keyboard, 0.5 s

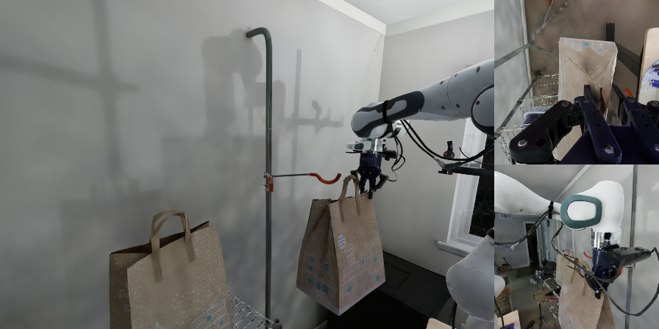R 465 274 902, -5 100 -5, 64 -1 -77, 28. Camera 605, 0 17 98, 100 -1 0

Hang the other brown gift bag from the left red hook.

> a33 s60 e13 x28
